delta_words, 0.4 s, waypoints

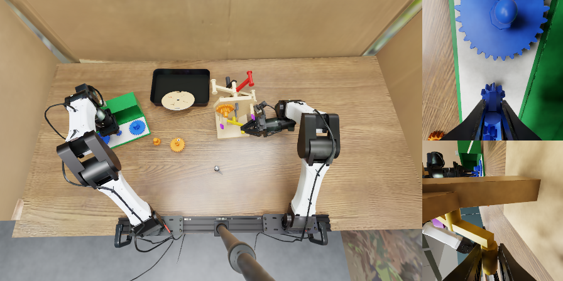R 124 830 336, -97 23 -8, 23 97 2, 15. L -410 835 336, 1 100 -1, -46 1 89, 16. Camera 893, -1 94 33, 100 1 0

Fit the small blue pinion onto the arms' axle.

R right 1 tipaway 0 close 15 L right 28 up 51 near 1 tipaway 4 cw 6 tipleft 4 close 15
